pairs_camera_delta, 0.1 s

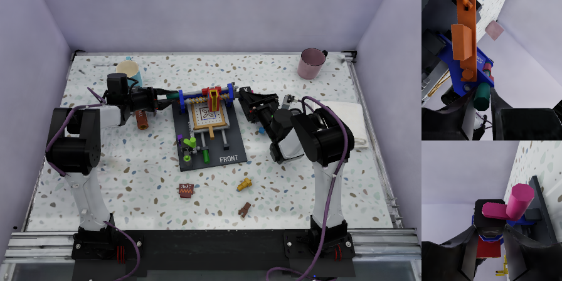R 109 -151 1053, -38 -80 46, 0 50 87, 36. L -121 -147 1030, 78 -26 56, -10 -95 -31, 18. Camera 949, 0 -48 -88

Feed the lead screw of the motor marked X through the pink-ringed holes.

R: position x=+1 y=+4 z=+3 rotation rx=-0.3 ry=-0.8 rz=+0.5 grip=-36 | L: position x=+0 y=+0 z=+0 grip=-18
